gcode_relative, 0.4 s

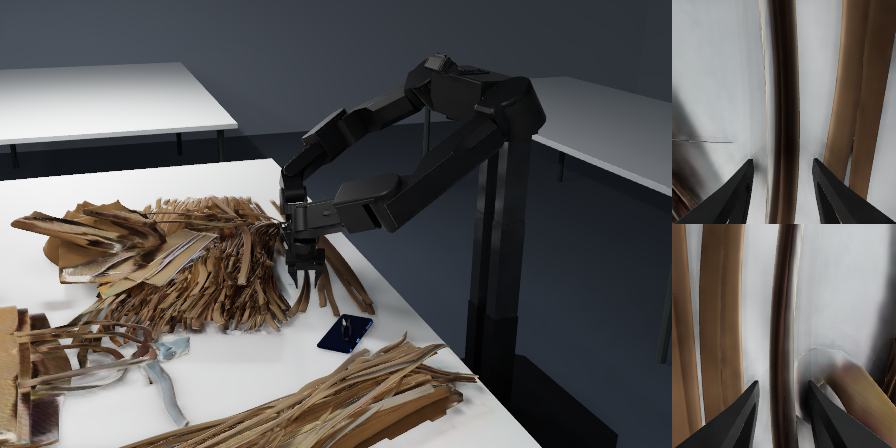R 402 -248 16, 3 34 -94, 100 -8 0, 38. L 447 -30 13, -5 -13 -99, -95 31 0, 44. Camera 982 1691 839, -32 -88 -34, -94 34 0

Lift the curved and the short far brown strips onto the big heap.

T1 G91 G1 X-16.3 Y2.7 Z0.1 A-0.2 B-0.1 C-2.2 S24.9
T2 G91 G1 X-11.0 Y-1.3 Z0.8 A-0.1 B0.1 C-2.1 S24.0
